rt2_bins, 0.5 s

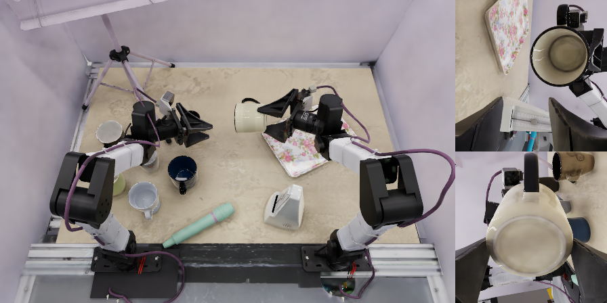R 369 -94 194, 48 85 -19, -11 -16 -98, 83. L 350 79 160, 43 -87 -26, 8 -25 97, 46. Camera -152 18 966, 47 -1 -88, 0 -100 0

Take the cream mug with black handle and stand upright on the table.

0 119 137 118 139 135 132 130 133 124 130 106 128 129 118
